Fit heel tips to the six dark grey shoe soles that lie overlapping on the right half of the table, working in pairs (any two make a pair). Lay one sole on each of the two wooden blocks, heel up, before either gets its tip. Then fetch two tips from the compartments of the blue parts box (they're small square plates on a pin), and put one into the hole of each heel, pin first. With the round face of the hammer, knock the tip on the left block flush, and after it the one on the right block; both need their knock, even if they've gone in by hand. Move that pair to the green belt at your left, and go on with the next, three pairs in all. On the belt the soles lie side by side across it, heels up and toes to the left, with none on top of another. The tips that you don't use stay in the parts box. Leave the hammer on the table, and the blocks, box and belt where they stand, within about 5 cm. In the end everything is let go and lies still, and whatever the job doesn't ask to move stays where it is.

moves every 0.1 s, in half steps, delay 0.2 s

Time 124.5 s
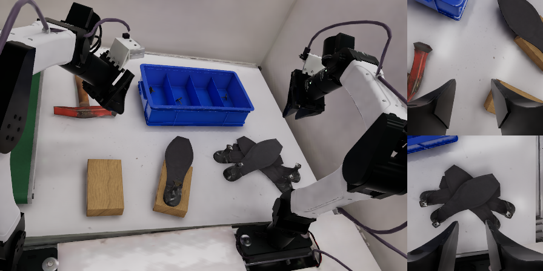C545 R604633414495587549600501509035 L492645398565567536560483422046

L577458435507536489500
L575460433505536489500
L588462421505542489500
L577460433505536489500
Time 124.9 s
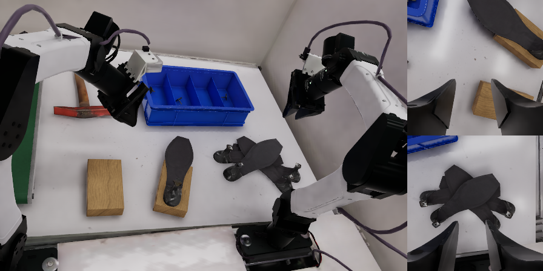C545 R604633414495587549600501509035 L503645389569568524546484413046

L573460432503536488500
L571460432503536488500
L586460421503542488500
L575456434505536487500
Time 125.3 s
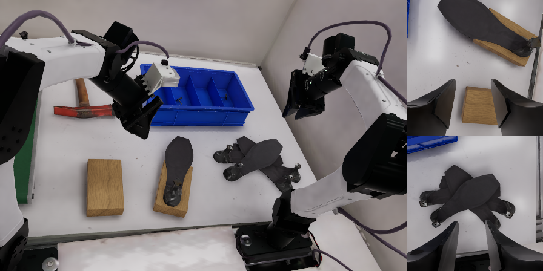C545 R604633414495587549600501509035 L510646383571569514535483408046

L574456436503536486500
L574456438503536486500
L588456430503542488500
L575458441503536488500
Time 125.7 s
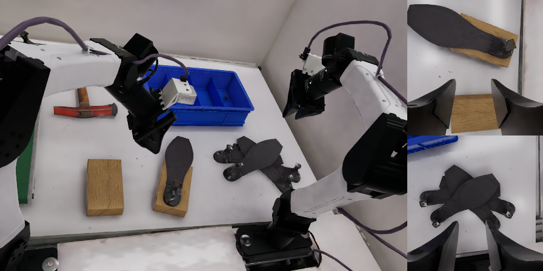C545 R604633414495587549600501509035 L519646374572570504521483404046

L568468443501540490500
L560472445498544491500
L554470452499540489500
L552482451497532487500
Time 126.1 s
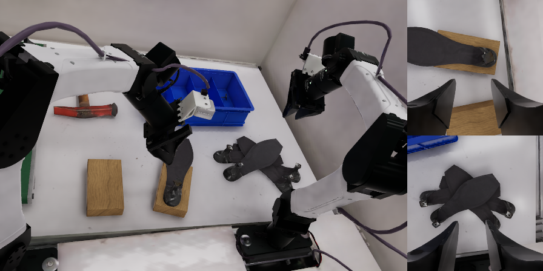C545 R604633414495587549600501509035 L529646368570571491503484401046

L539492454497520487500
L537498462498512485500
L537504462498510485500
L537498468498508485500
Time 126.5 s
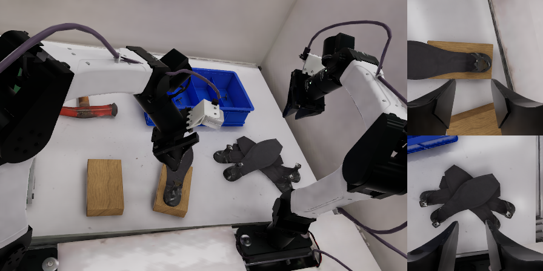C545 R604633414495587549600501509035 L531648364568571485496484401046

L537490476500508485500
L536486480500506485500
L533490477497506487500
L529494474497504489500
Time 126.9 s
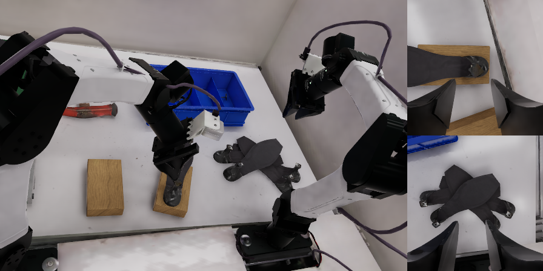C545 R604633414495587549600501509035 L533652362569571485494485401046

L529494474497504489500
L528488478497504489500
L525482482497504489500
L522478485497504489500
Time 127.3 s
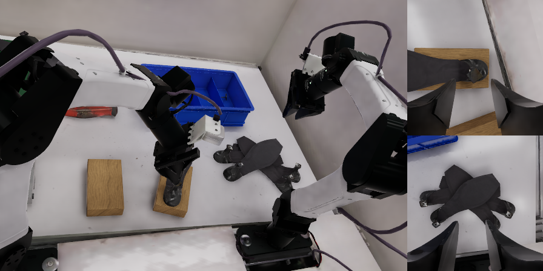C545 R604633414495587549600501509035 L534654361569571484493484401046

L521478483497504489500
L521478483497504489500
L521478483497504489500
L519478482497504489500
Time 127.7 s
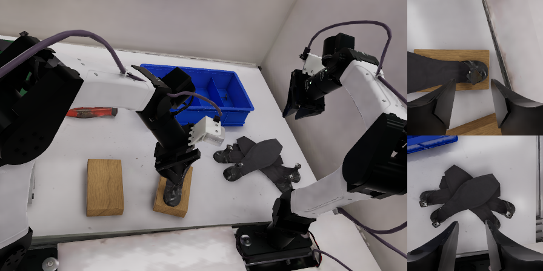C545 R604633414495587549600501509035 L535654361569570484494484401046

L514480485498504491500
L509482490498504493500
L503484495
L502486499
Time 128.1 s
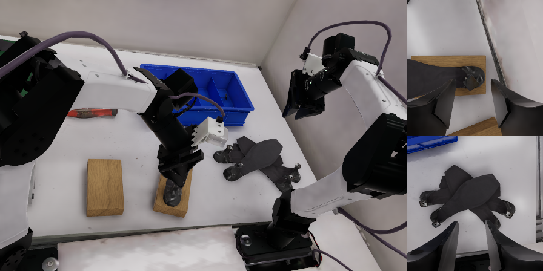C545 R604633414495587549600501509035 L537653359571568482492483402046

L500488500
L500490502
L500492502
L500496502
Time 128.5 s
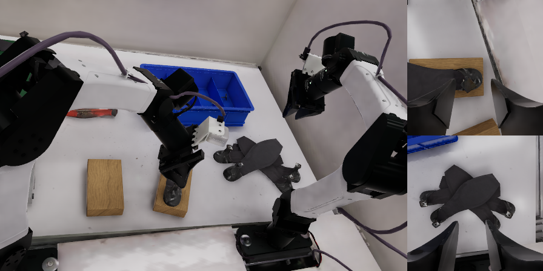C545 R604633414495587549600501509035 L537652359572567481491483402046

hold
hold
L500516502
L500530502502498500500
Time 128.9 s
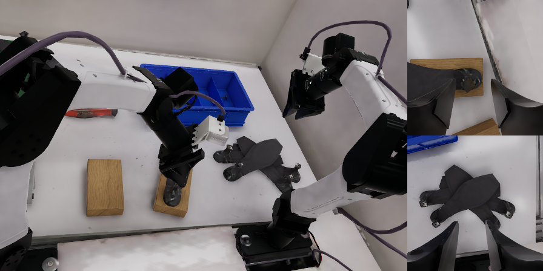C545 R604633414495587549600501509035 L537651359572567481491482402046

L500542500
L500544500
L500544500
L503538505
